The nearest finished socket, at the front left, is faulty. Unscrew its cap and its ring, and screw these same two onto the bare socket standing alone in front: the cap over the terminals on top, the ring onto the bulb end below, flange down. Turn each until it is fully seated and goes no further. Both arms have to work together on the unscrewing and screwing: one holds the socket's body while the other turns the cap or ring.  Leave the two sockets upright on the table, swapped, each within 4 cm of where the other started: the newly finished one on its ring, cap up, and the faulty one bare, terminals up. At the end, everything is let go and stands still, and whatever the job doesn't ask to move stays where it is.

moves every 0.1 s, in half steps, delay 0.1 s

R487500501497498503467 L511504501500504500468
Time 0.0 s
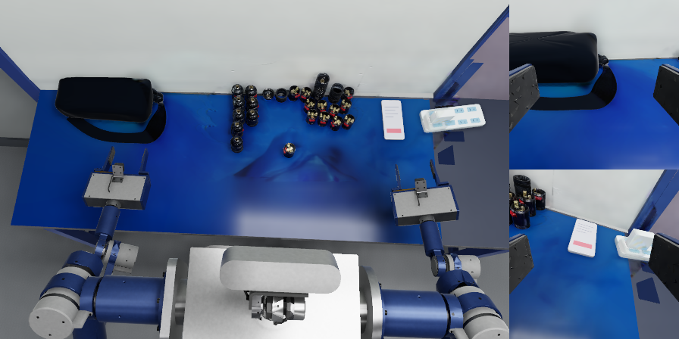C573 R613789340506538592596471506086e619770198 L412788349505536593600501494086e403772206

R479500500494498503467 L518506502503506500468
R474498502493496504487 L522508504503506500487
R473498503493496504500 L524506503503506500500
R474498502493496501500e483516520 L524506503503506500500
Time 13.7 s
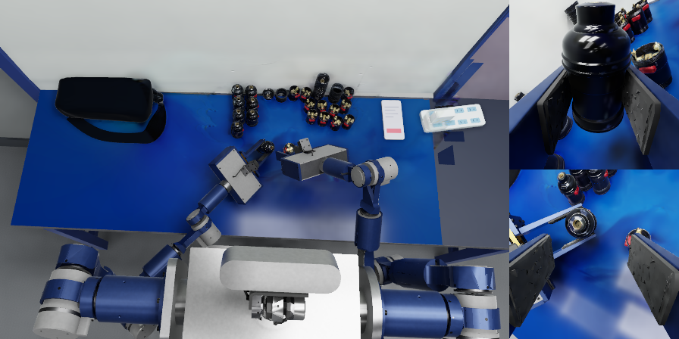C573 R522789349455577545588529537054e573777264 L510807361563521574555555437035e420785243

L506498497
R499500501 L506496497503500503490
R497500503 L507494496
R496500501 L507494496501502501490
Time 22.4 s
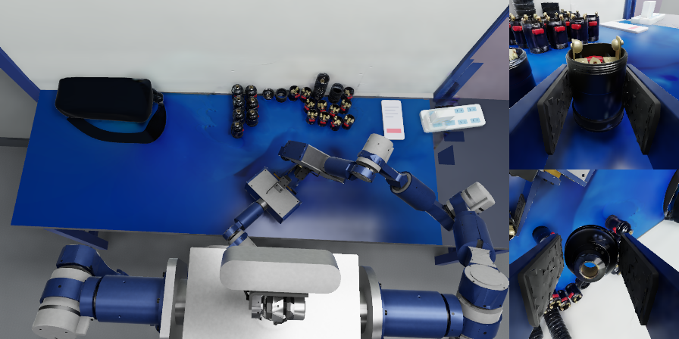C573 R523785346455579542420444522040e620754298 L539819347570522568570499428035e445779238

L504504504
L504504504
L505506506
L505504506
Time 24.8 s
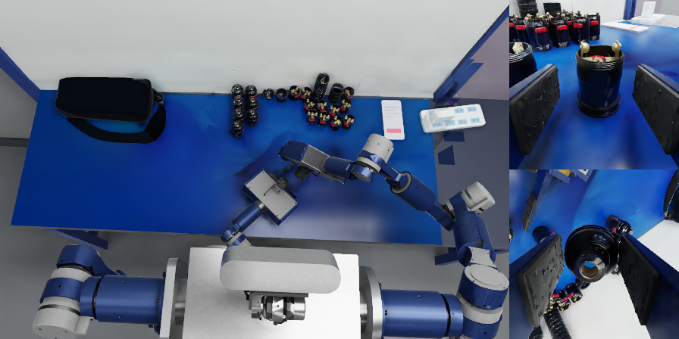C573 R523785346455579542420444522040e620754298 L537820346570521568570500429054e443779236

L475494487
L475496485
L486498491
L487500504500496500500
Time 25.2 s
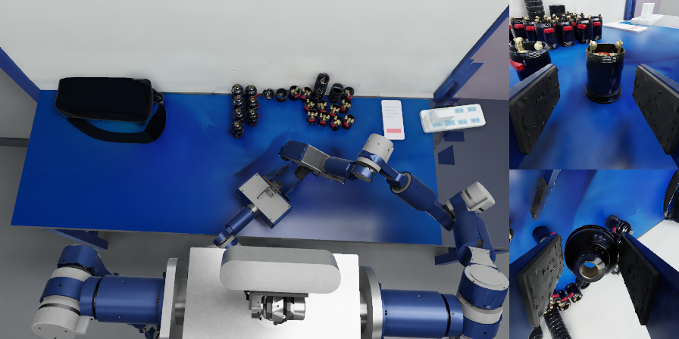C573 R523785346455579542420444522040e620754298 L532819343570521568570500428054e439781233

L481498512
L478498514500496500500
L481498515
L484498512500496500500
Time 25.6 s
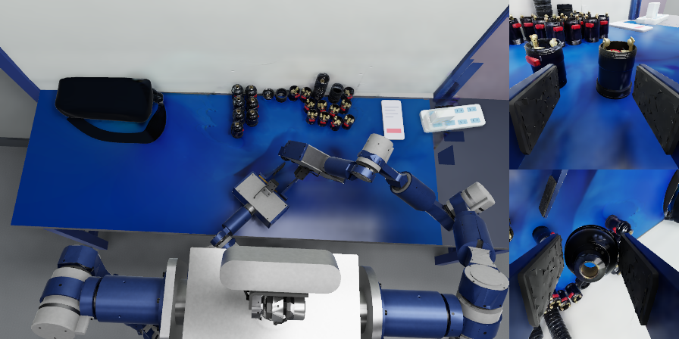C573 R523785346455579542420444522040e620754298 L529818344568521570572500430054e438781232

L485500511
L490500507
L493500507500498500500
L491500508
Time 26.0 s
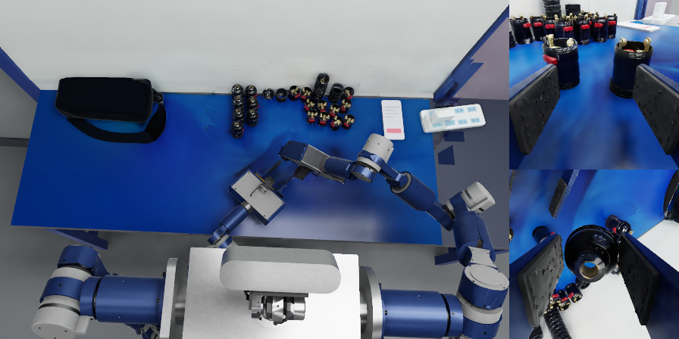C573 R523785346455579542420444522040e620754298 L526819346567522571573500432054e437781233

L490498509
L492498510501498499500
L492500510
L493500507
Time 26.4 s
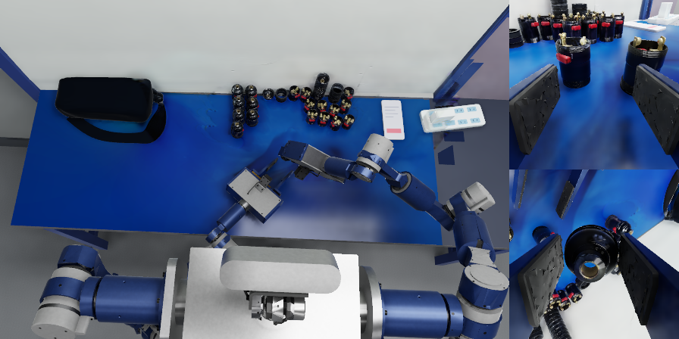C573 R523785346455579542420444522040e620754298 L523819348566522572574500433054e436781233

L494498505500498500500
L494500505
L494500505
L494500508
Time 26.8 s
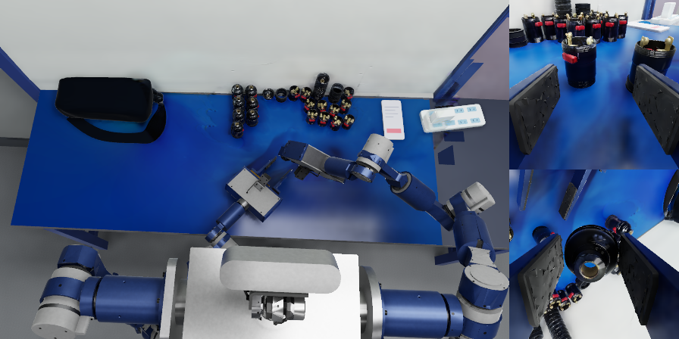C573 R523785346455579542420444522040e620754298 L523819349565521573575499433054e436781233

L494500508500498500500
L494498505
L494498505
L493500507500498500500
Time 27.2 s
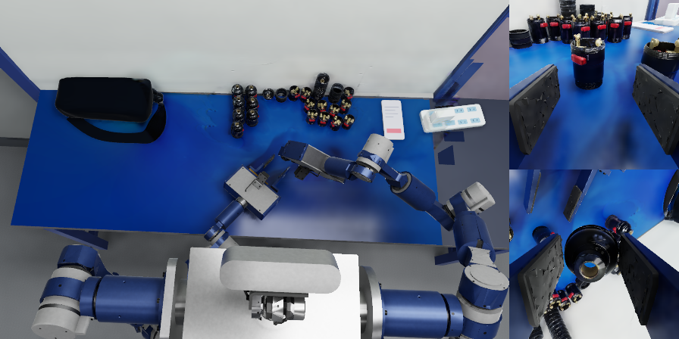C573 R523785346455579542420444522040e620754298 L521818351565521573575500434054e436781234

L495500507
L497500506
hold
hold
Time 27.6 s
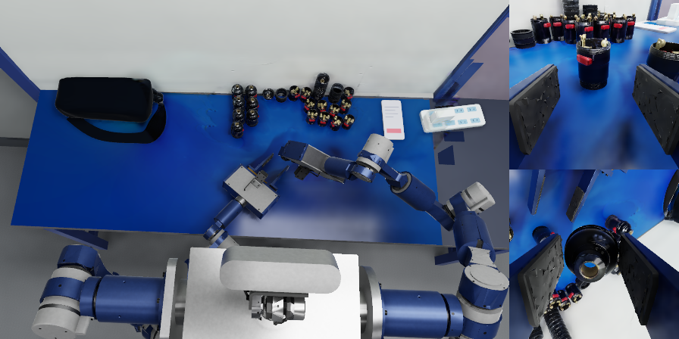C573 R523785346455579542420444522040e620754298 L520818352564521574576500435054e436782235

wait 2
R500500500506490495490 L507502507500506500500
R500500500512480489490 L512506519500510500500
R500500500513478488490 L512506522501512501500
R500500500513478488490 L510504520500512500500
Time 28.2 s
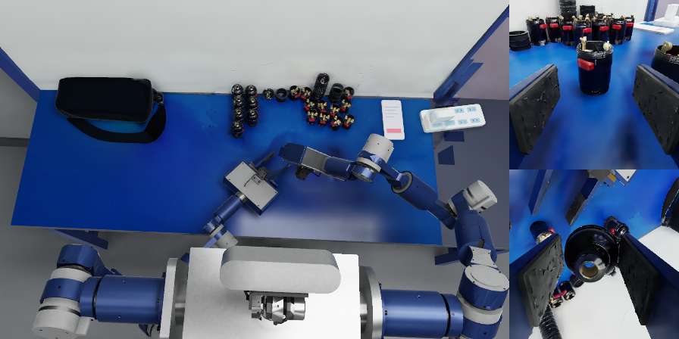C573 R523784346455579542416446511040e621753299 L522819355567521571573499431054e433783240

R500498500512480489490 L509504519500510500500
R500500500508484490490 L508504517503510500500
R500500500505488493490 L506504513501508499500
R500500500509486492490 L508502512
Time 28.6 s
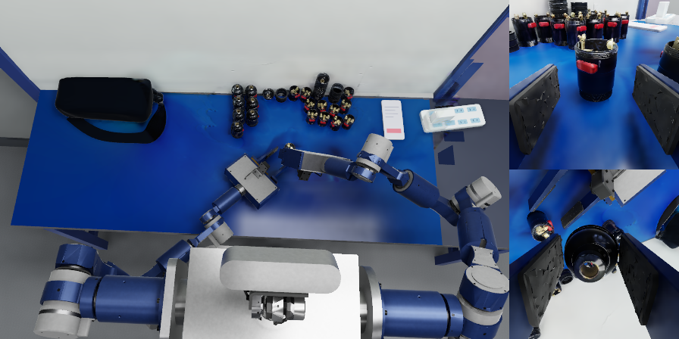C573 R523784346455579542412453496040e622750300 L524820358572521566567499426054e427785250

R500500500512482489490 L509502510500502500500
R500500500512480489490 L508502509500504500500
R500498503510482491490 L507502510
R501500501509484492490 L508500509
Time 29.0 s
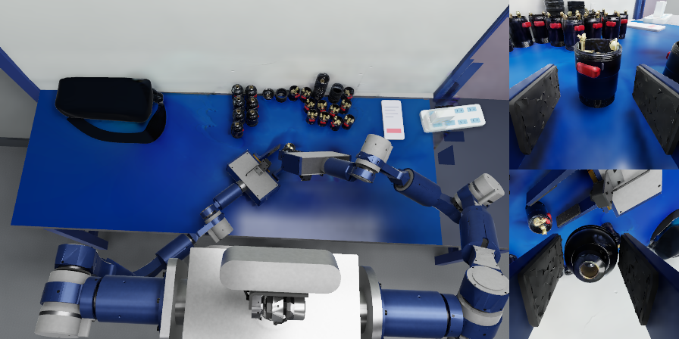C573 R523784346455579542410460480040e623748301 L526821360574521564566499424054e426785254

R500500500507486493490 L508502506501502501500
R500500500507488493490 L507500507
R500500500507488493490 L504500507
R500500500504492496490 L504500504
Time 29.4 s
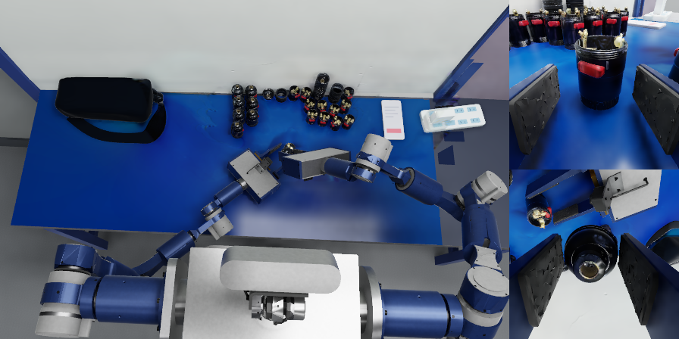C573 R523784345455579542411466469040e624746302 L526822361574521563565500424054e427784257

R500500500506490495490 L504502504
R500500500508484490490 L505502506
R501500501509482489490 L507500505
R499498501510482491490 L507500505
